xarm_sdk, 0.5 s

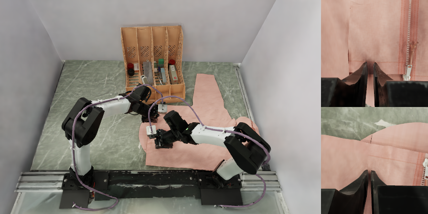R 158 -17 35, -9 75 -65, 99 10 -2, 5. L 298 -13 38, -4 -74 -68, -100 6 0, 7. Camera -169 -1 947, 52 -3 -86, -1 -100 3
right.set_servo_cartesian([157.7, -17.5, 35.0, -178.0, -49.1, 94.5])
right.set_gripper_position(47)
left.set_servo_cartesian([298.4, -12.6, 38.5, -179.7, -47.4, -93.7])
left.set_gripper_position(70)

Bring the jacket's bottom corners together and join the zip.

right.set_servo_cartesian([156.4, -15.3, 34.1, -178.4, -49.1, 95.0])
right.set_gripper_position(0)
left.set_servo_cartesian([296.7, -3.8, 36.6, -180.6, -46.2, -92.8])
left.set_gripper_position(0)
